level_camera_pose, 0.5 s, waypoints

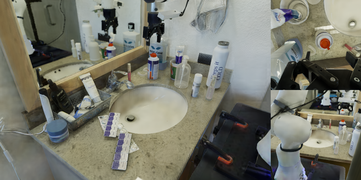R 101 292 986, 0 100 1, -71 1 -71, 87. Camera 498, 0 51 86, 100 0 0
R525573497500600501429501429087

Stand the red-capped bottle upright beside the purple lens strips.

R526599495501600500429501430088
